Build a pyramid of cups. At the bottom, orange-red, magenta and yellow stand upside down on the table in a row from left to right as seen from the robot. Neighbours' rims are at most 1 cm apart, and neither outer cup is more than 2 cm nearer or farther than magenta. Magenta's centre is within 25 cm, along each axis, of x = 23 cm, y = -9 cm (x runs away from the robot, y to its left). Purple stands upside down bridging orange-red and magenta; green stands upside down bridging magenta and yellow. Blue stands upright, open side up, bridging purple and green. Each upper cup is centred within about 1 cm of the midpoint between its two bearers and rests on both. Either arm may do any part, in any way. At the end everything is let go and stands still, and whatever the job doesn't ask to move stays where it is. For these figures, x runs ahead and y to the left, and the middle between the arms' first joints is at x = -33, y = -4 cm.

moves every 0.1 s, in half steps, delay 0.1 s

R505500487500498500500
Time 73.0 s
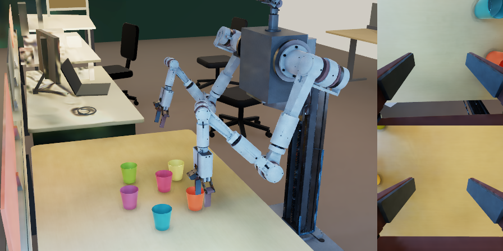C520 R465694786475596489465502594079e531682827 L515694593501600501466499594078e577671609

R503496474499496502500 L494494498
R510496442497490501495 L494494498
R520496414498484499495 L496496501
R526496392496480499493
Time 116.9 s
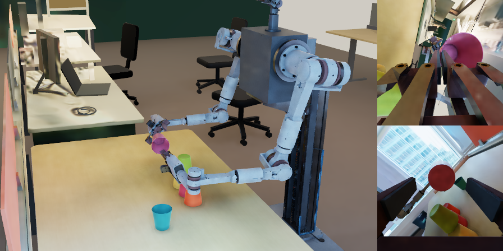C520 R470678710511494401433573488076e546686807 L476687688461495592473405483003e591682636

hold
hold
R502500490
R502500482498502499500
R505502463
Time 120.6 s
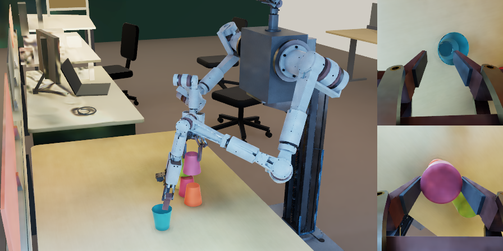C520 R507690671496600491409500543059e514652753 L481705609479597511492487599043e578655579

R498536512
R498518506
R499508502e485496507
Re485494505
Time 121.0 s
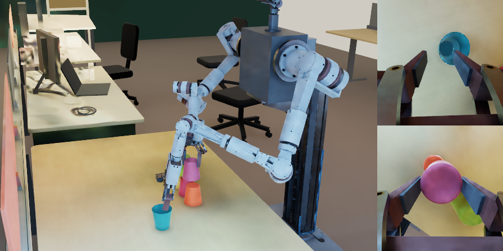C520 R507697673497600492409501542059e514656756 L481705609479597511492487599043e578655579

hold
hold
hold
hold
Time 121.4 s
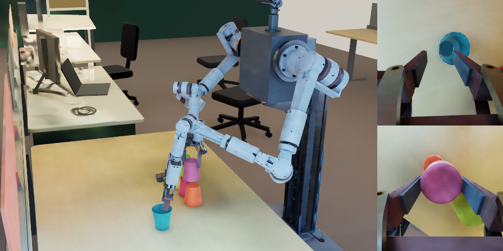C520 R506697673496600492409500542059e513655757 L481705609479597511492487599043e578654579

hold
R499504504 L500504500
R498508506 L497510501
R495514509 L495522502
R494518511497500501490 L493532502
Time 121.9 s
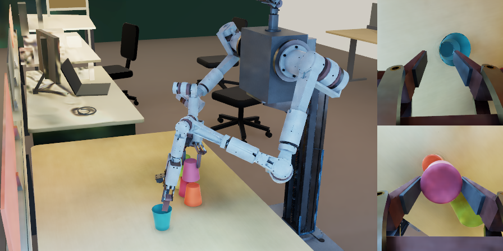C520 R505698674496600492409500542059e513656758 L481706608479597511492487599043e578655579

R497516509 L492538504498500499493
R497514508 L492538504498500499493
R499510504e486498510 L494534506500500500486
R499506502e485496507 L496528505500500500491
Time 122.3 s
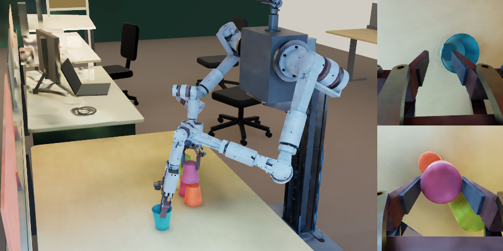C520 R506701675496600491409501542059e512658761 L479714609479597510492488599034e578657581

R497502503500500500519 L497520503500500500467
R497500501500500500519 L497512501500500500471
R500500500500500500515 L500506500500500500483
hold
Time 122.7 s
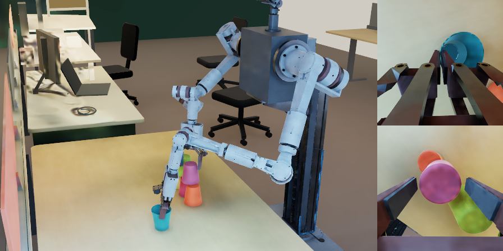C520 R505701676496600491409500542076e511658762 L478717609479597510492488599003e579658582

hold
hold
R500492500 L499482502
R500484500 L500462500
R495466507500502500500 L501422504
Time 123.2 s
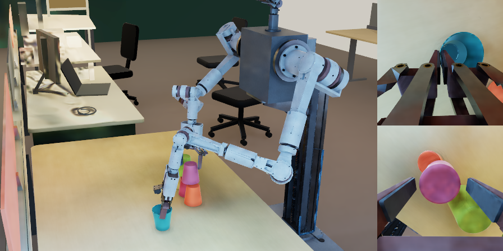C520 R505701676496600491409500542077e510658762 L479716610480597510492488599003e578657582

R492450516 L500388506
R479444541499508502500 L504376531499506502498
R465446566499514502500 L510374555499510502498
R452452593497518501500 L519390588501514503498e449484530
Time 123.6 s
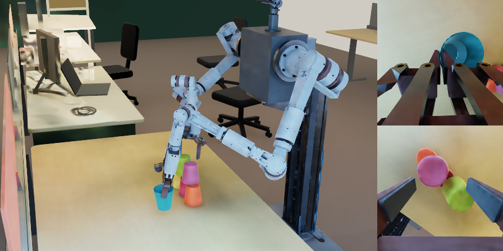C520 R501689684495600491412500547077e506657765 L481690615480597511495488599003e570651582

R445458612497522501500 L528406610501518503498e447492547
R442470619497524501500 L533430627502522501498
R443476618497522501500 L532444629499522502498
R442486619499522502500 L535466627499522502498
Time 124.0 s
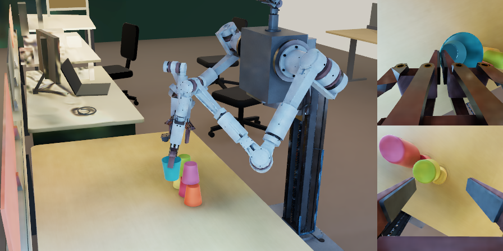C520 R491682705493599491419500559077e500659778 L487676637481597513507488599003e561649589

R440492619499522502500 L536482630502522501498
R441498621497524501500e497524586 L536494625500520500498
R443500622497524501500e502524588 L534498623500520500498
R446502621500522500500 L529498597500516500498e481516572
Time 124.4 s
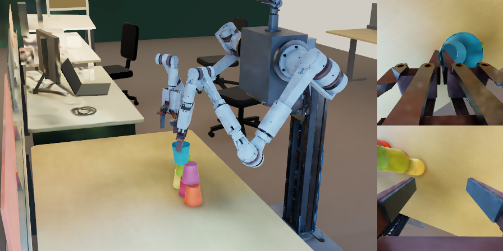C520 R479680730490599491430500572077e497663796 L494672663483597516523488597003e553650602

R443502622499522502500 L521498571500512500498e488518564
R449502605499520502500 L512498543502508501498
R459502591500518500500 L506500519
R473500558500512500500 L502500505
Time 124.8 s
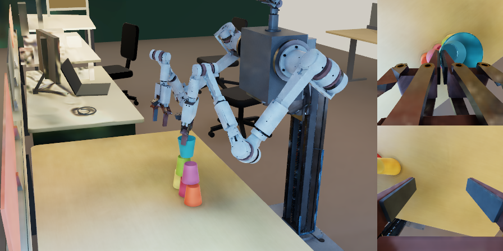C520 R468680754488599492442500581077e497665813 L498672676484597517530488595003e551652613

R486500533500506500500
R494500517 Le503508516
R498500506 Le503508516
hold
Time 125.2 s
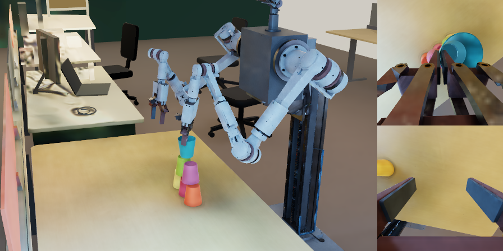C520 R465680760488599492445500584077e497666819 L498672676484597517531489595003e551653614

hold
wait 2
L500504500
L500508500
L500516500
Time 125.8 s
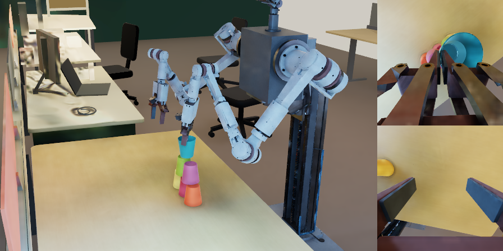C520 R465680760488599492445500584077e497666819 L498673677484597517530488595003e551654614

L501520498502500501498
L501518496e518522509
L501514498e514520514
L501510503
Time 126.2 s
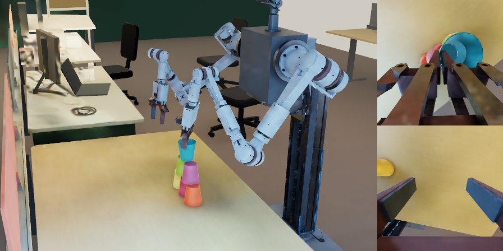C520 R465680760488599492445500584077e497666819 L499677676484597518530488594003e554657615

L502506501
L500502500501500498530
L500500500501500498530
L500494500500500500523
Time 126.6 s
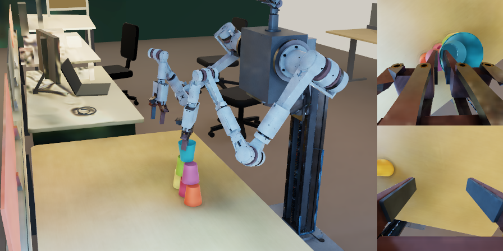C520 R465680760488599492445500584077e497666819 L498677676484597518530487594017e554657616

L500488500500500500506e499504515
L500464500e484490520
L499440502
L494436481501500503505
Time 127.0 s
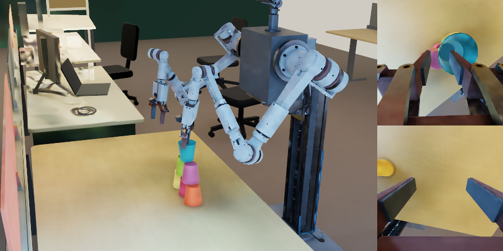C520 R465680760488599492445500584077e497666819 L499672676485597518530487594031e553656617

L492444463501500503505
L489468426500500500522
L485486399500500500520
L486494386500498500532
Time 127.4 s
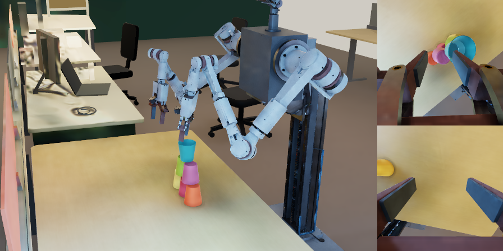C520 R465680760488599492445500584077e497666819 L497662663485597519531486594052e551651611

L485498388500498500522
L487502412500498500518
L493502438500498500507
L498500470
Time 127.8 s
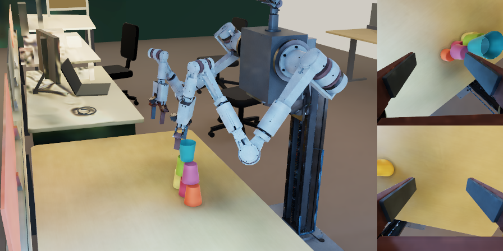C520 R465680760488599492445500584077e497666819 L494662645484597519530486594075e555650600

L499500491
hold
hold
hold
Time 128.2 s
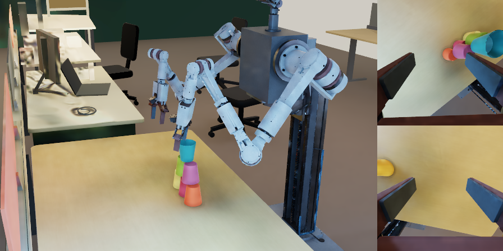C520 R465680760488599492445500584077e497666819 L494662643484597519530486594076e555650599

hold
hold
hold
hold
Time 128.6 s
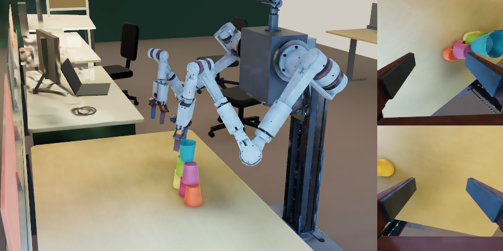C520 R465680760488599492445500584077e497666819 L494662643484597519530486594076e555650599

hold
hold
hold
hold
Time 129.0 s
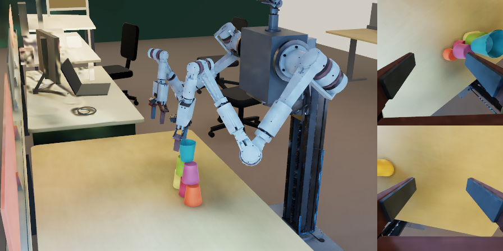C520 R465680760488599492445500584077e497666819 L494662643484597519530486594076e555650599

hold
hold
hold
hold
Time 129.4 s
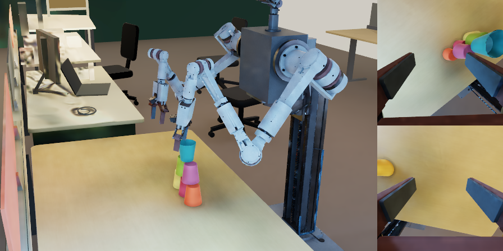C520 R465680760488599492445500584077e497666819 L494662643484597519530486594076e555650599

done
